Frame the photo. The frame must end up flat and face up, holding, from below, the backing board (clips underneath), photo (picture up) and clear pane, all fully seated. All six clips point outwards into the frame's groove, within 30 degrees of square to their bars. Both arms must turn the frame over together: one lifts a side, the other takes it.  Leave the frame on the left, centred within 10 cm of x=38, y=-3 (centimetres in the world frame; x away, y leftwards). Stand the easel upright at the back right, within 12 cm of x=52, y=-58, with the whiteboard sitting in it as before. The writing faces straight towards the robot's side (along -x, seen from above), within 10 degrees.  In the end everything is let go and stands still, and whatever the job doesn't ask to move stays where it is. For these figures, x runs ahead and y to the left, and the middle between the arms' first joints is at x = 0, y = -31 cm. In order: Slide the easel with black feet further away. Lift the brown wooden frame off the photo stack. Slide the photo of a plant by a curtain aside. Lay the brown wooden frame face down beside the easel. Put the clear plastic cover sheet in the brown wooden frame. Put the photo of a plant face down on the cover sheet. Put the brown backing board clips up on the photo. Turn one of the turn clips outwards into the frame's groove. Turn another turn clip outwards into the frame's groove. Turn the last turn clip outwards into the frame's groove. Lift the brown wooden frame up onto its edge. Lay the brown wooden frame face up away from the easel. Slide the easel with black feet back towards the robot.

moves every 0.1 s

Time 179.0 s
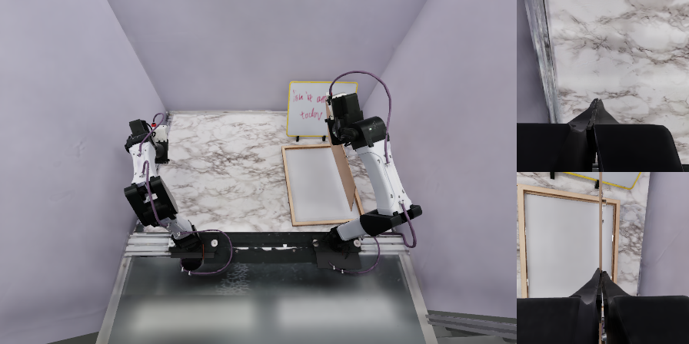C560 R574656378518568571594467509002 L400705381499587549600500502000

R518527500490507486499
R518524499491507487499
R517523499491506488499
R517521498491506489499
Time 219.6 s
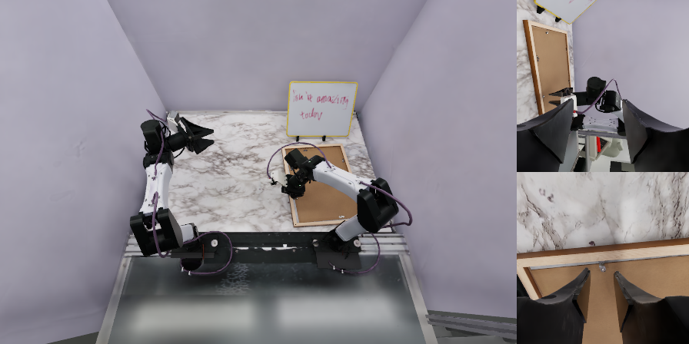C560 R538726348466594497508506600032 L457657380579511561513401501059

R524496504502533486511
R523496508503534486507
R522496509504534487511
R521496511505534487507
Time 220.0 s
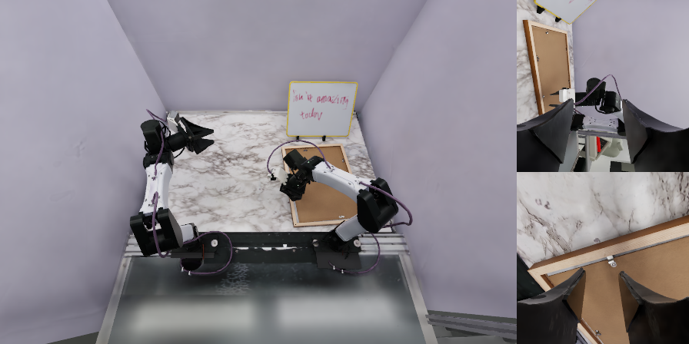C560 R540726346471596500533510594043 L457657380579511561513401501059

R520496512505534487505
R519496513505534487500
R518496514505534487500
R518497514504534487500
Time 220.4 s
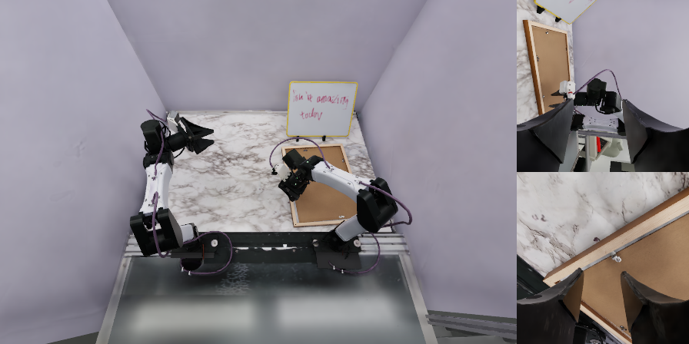C560 R539726347475597504556511582046 L457657380579511561513401501059

R519498513503534487500
R519498512502534486500
R520498511501534486500
R521498511501534486500
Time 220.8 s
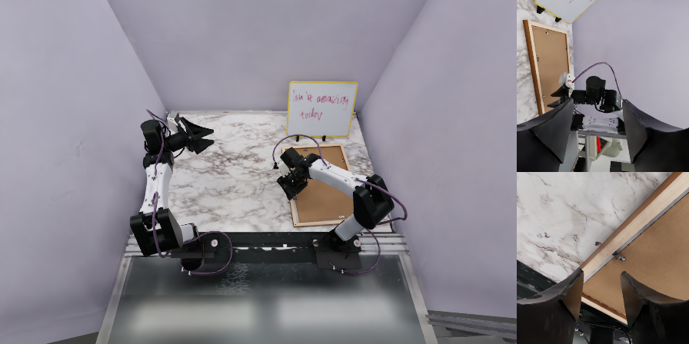C560 R538726348479598505575513565046 L457657380579511561513401501059

R523498510501534486500
R524497510500535485500
R524497510500535485500
R524498510500534485500
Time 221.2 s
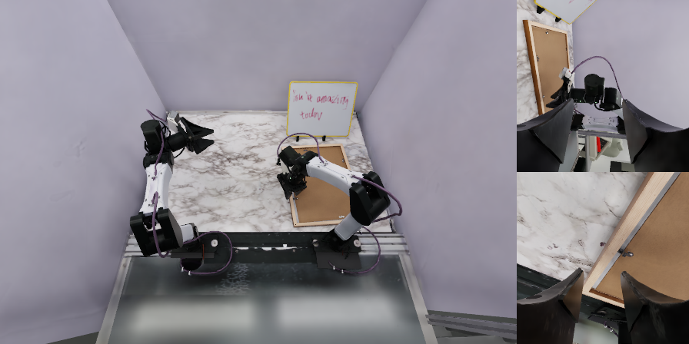C560 R537726348483599504589513543046 L457657380579511561513401501059

R524499513501533486500
R523499517503533487500
R524503517504527487500
R525506514504521486500
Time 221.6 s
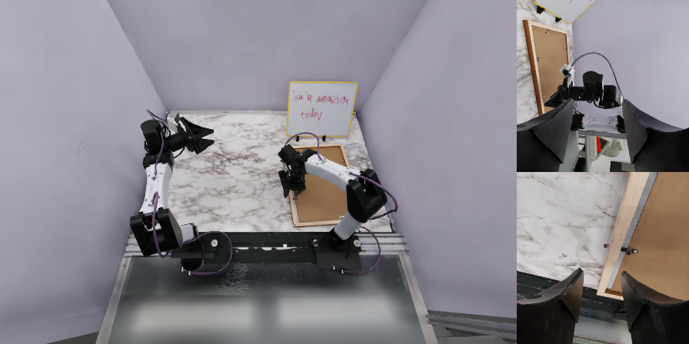C560 R536726349486599503597513522046 L457657380579511561513401501059

R526509512504516486500
R527510511504513486500
R527510511505511487500
R528508512506510487500
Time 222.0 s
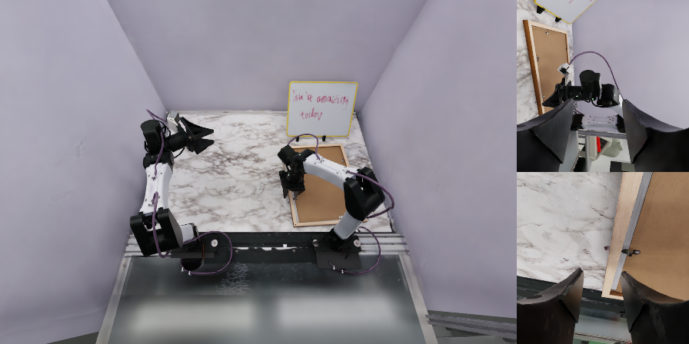C560 R536728349487599501598512515046 L457657380579511561513401501059

R529510511505508487500
R530513508504507486500
R530513507504507486500
R530511507504506486500
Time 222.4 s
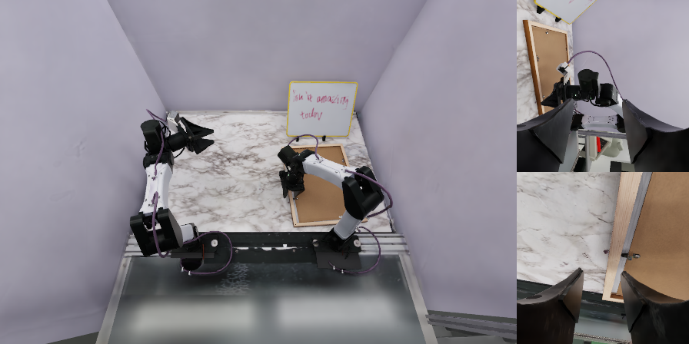C560 R536729349488599501598512513046 L457657380579511561513401501059

R529507508505506487500
R529506508506506487500
R529506508505506487500
R529506508505506487500
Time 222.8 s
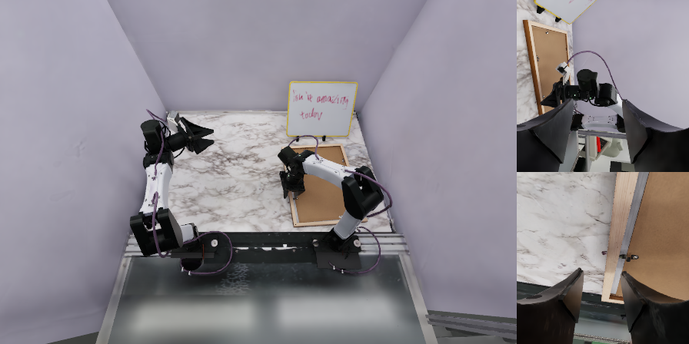C560 R537730349489599501599511512046 L457657380579511561513401501059

R527504508505505487500
R522502507505504489500
R517500505505502491500
R513500503504501493500
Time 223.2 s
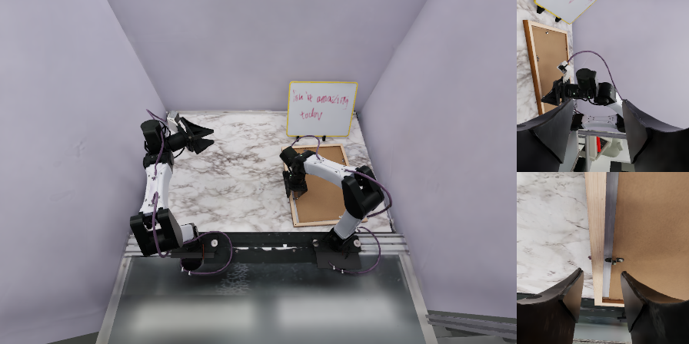C560 R541732351496600504600504509046 L457657380579511561513401501059

R509498503503501495500
R505497503503500497500
R502496502
R500496501
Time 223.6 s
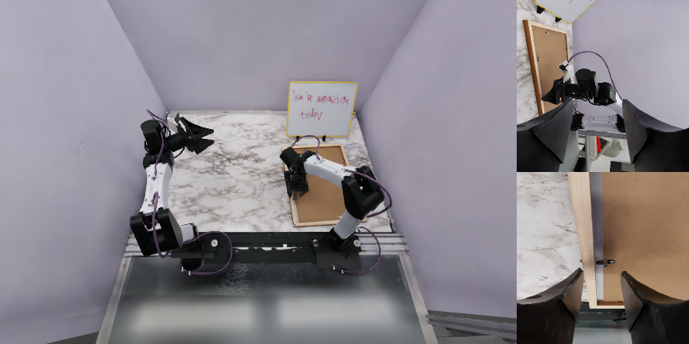C560 R543732351500600506600500508046 L457657380579511561513401501059

R499497501
R498498500
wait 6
R496501499
R493503499500501502500
R492505498
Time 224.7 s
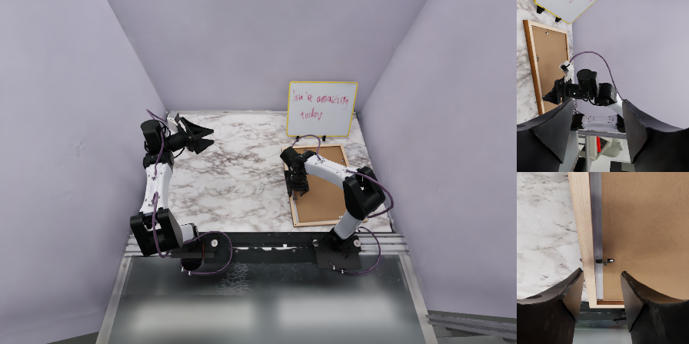C560 R543731351500600507600500508046 L457657380579511561513401501059

R491507498
R492509497
R493512497
R494515498
